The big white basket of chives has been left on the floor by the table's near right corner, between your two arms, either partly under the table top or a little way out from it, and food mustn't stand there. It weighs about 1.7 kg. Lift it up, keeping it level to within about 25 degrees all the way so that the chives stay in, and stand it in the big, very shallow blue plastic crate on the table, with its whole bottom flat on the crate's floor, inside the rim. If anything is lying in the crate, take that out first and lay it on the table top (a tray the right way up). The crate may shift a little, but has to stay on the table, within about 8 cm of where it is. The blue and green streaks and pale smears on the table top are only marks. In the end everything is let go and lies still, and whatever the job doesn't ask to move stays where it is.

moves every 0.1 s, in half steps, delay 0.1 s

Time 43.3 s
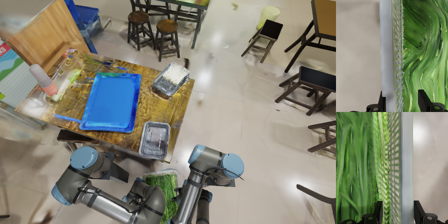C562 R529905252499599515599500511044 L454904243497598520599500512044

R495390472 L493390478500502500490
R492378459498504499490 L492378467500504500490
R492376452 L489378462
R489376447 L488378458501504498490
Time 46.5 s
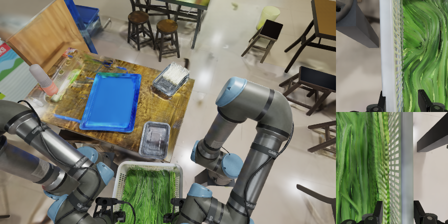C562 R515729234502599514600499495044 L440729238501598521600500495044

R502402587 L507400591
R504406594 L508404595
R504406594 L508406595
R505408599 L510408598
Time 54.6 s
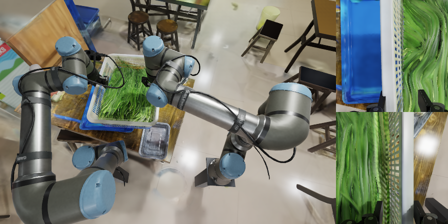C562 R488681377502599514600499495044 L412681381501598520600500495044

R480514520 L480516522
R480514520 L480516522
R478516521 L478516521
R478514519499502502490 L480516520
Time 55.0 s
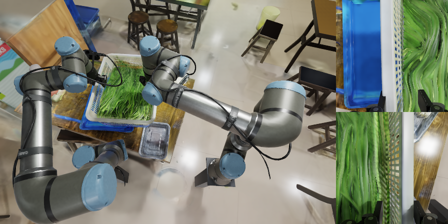C562 R484684381502599514600499495044 L409684385501598520600500495044

R480514520 L480516520
R480514520 L480516520
R478516519 L478518519
R478516519 L478518519
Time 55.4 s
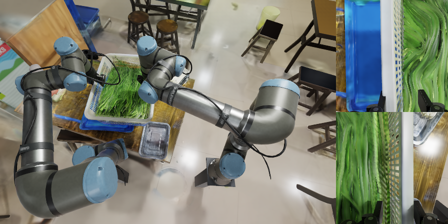C562 R481687384501599513600499494044 L405686388501598520600500495044

R478516519 L478518521
R478516519 L478516519
R478516519 L478516519
R479516517 L479518517
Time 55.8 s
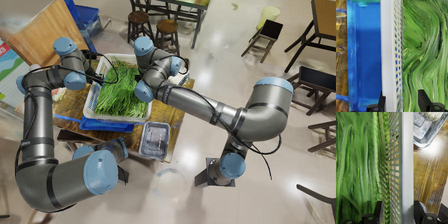C562 R477690387501599513600499494044 L402689392501598520600500495044

R478516519 L478518519
R477518517 L478520519
R476518519 L476518519
R479516517 L479518517
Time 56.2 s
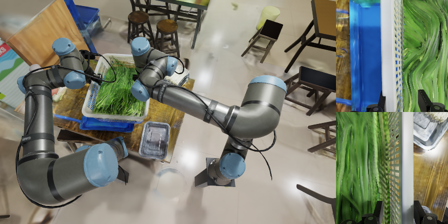C562 R473693390501599513600499494044 L398693395501598520600500495044

R479516517 L479518517
R479516517 L479518517
R477518517 L477520517
R477518517 L477520517
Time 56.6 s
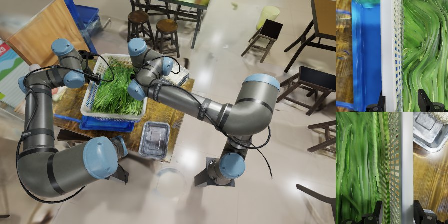C562 R470696393501599513600499494044 L394696398501598520600500495044

R478520515 L478522515
R478518515 L478520515
R478518515 L478520515
R478518515 L478520515
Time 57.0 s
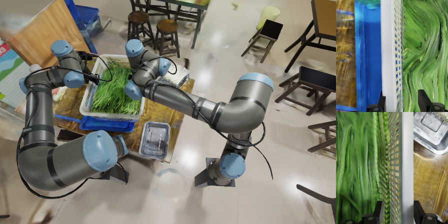C562 R466700396501599513600499494044 L391700400501598520600500495044

R478518515 L478520515
R478516515 L479520515
R478518515 L478520515
R478520515 L478522515
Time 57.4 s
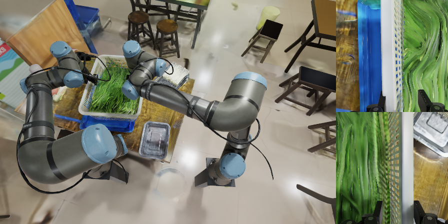C562 R462703398502599513600499494044 L387703403501598520600500495044

R476520514 L476522514
R478518513 L478520513
R478518513 L478520513
R479520511 L479522511
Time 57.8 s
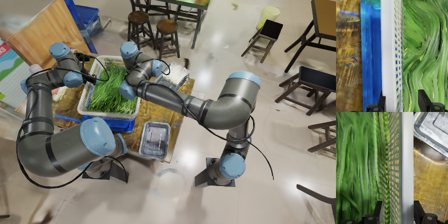C562 R458707400501599513600499494044 L383707405501598520600499495044

R476522512 L478524513
R479520511 L479522511
R478520513 L478522513
R479520511 L479522511
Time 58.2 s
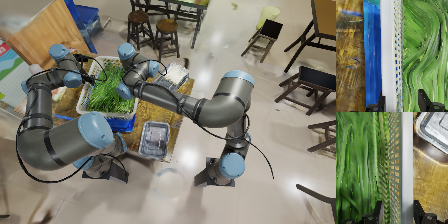C562 R455711402501599513600499494044 L379711407501598520600500495044

R477522510 L477524510
R479520509 L479522509
R477522508 L477522508
R477522508 L477524510500502500490
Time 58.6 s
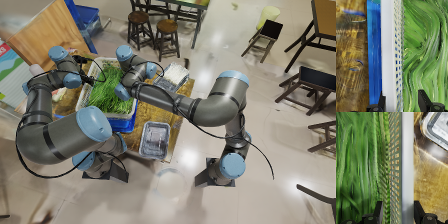C562 R451715404501599513600499494044 L376714409502598520600499495044

R477524510 L477526510
R479522509 L479524509
R479522509 L480522507
R480522507 L480522505
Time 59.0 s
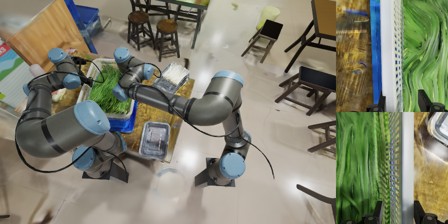C562 R447719406501599513600499494044 L372719410502598520600499494044

R482522506 L482524506
R484520506 L484522504
R486516505 L486518505
R486514505 L484516504
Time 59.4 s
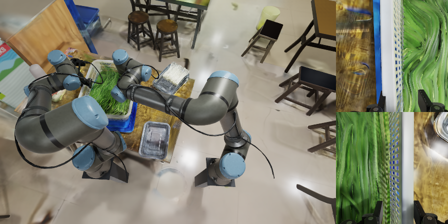C562 R445723407501599513600499494044 L369722411502598520600499494044

R487514503 L487516503
R487514503 L487514503
R489512503 L489512501
R491510504 L491512502
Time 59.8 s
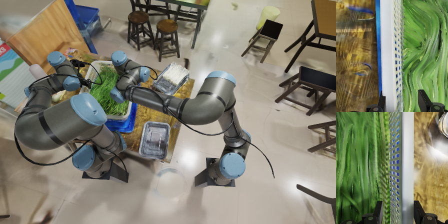C562 R443725407501599513600499494044 L367725412502598520600499494044

R491510502 L491512502
R491508502 L493510502
R491508502 L492508500
R493506502 L494508500
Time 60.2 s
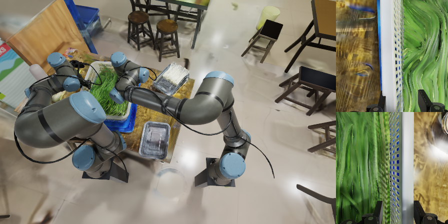C562 R441727407501599513600499494044 L366727412502598520600499494044

R494508500 L494508500
R496506501 L496508501
R496504501 L496506501
R496504501 L496506501
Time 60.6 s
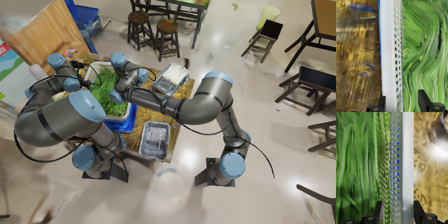C562 R441728407501599513600499494044 L365728412502598520600499494044

R495504503 L496506501
R494504500 L494506500
R496504501 L496506501
R496504501 L496506501
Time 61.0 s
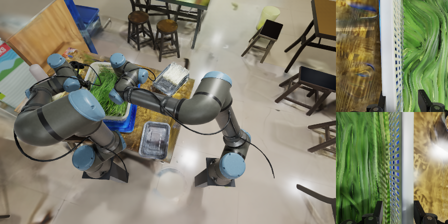C562 R440729407501599513600499494044 L365729412502598520600499494044

R496504501 L496506501
R496504501 L496506501
R496504501 L496506499
R496504501 L496506501
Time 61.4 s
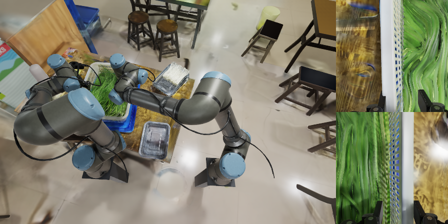C562 R439730407501599513600499494044 L364729412502598520600499494044

R494504500 L494506498
R496504501 L496504501
L498502499
hold
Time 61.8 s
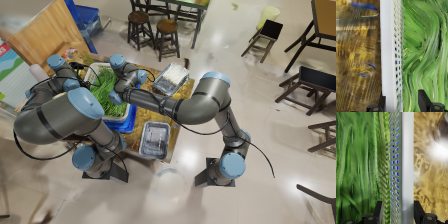C562 R439730407501599513600499494044 L363730412502598520600499494044

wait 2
R499502502 L500504500
R501506502 L500508500
R502508501 L502510499
R504508501 L502510499
R503506503 L502508499
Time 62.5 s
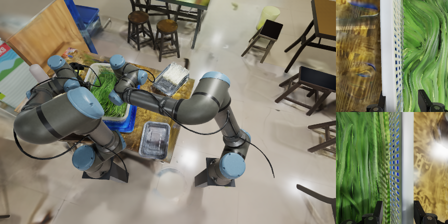C562 R439731407501599513600500494044 L364731412502598520600500495044

R503504503 L502506501
R503504503 L502506501
R501504502 L500506500
R501506502 L501506498
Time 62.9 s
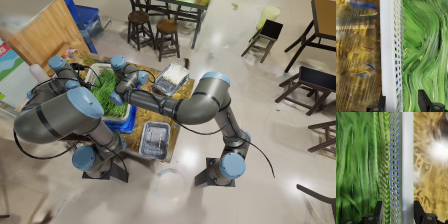C562 R439732407501599513600500494044 L364732412502598520600499494044

R501506502 L500506500500498500490
R501506502 L500508500
R501506502 L500508500
R502506501 L500508500
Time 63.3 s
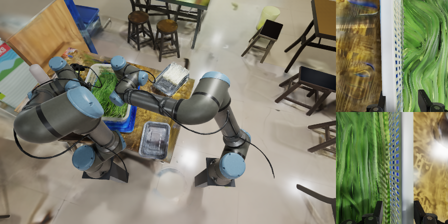C562 R439733408501599513600500494044 L364733412502598521600499495044

R502506501 L500506500
R502506501 L500508500
R501504502 L498506499
L498504499
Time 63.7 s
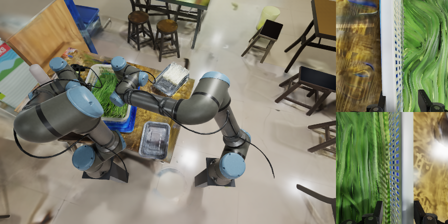C562 R440734408501599514600500494044 L364734412502598521600499495044

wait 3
R501502502 L498504499
R502506501 L498506499
R500508500 L498508499
R500508500 L498506499
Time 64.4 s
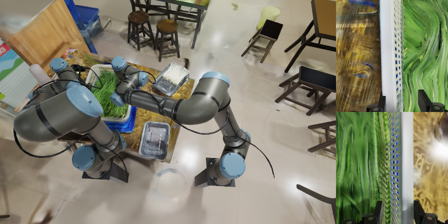C562 R440735408501599514600500494044 L364735412502598521600499495044

R502506501501498498533 L500504500499500502533
R502504499501498498533 L500504500500500500533
R502504499501498498533 L500504500500500500533
R501504496500500500526 L501504498500500500526
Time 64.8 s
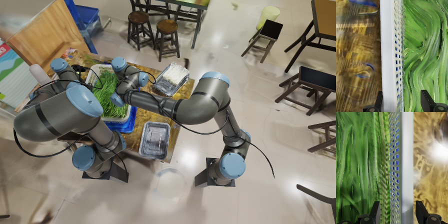C562 R440735408501599514600500495057 L364735412501598521600500495057

R501504498500500500514 L501502498500500500514
hold
hold
hold
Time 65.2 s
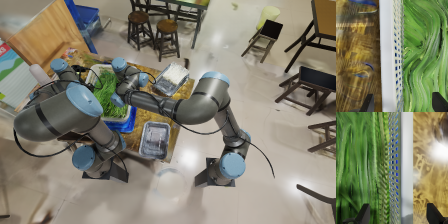C562 R440736408501599514600500495077 L364736412501598521600500495077

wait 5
R500474500 L500476500
R500450500 L500452500
R500412500 L499414502
R500394500 L500396500
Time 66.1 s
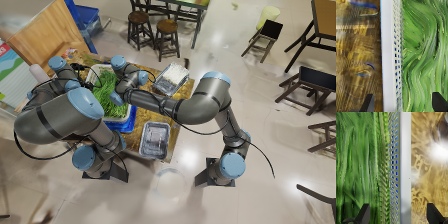C562 R440730408501599514600499495077 L364730412501598521600500495077

R500382500 L500384500
R500384500 L500386500
R500404500 L499406502
R500422500 L499424502
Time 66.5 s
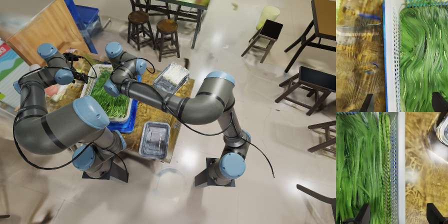C562 R440711408501599514600499495077 L364710412501598521600500495077

R501460498 L500462500
R501480498 L500482500
hold
hold
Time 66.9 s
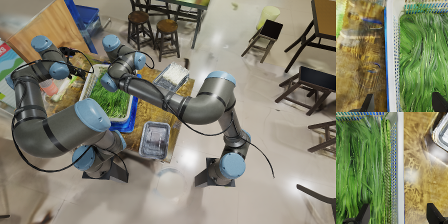C562 R440703408501599514600500495077 L364703412501598521600500495077

hold
hold
hold
hold
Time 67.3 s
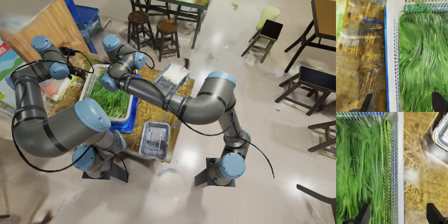C562 R440703408501599514600500495077 L364703412501598521600500495077

hold
hold
hold
hold
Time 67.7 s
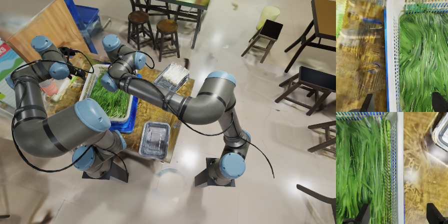C562 R440703408501599514600500495077 L364703412501598521600500495077

hold
hold
hold
hold
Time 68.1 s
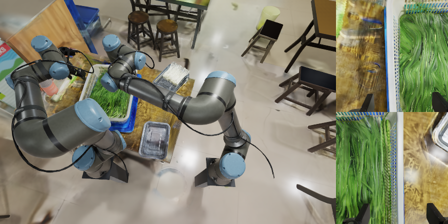C562 R440703408501599514600500495077 L364703412501598521600500495077

done
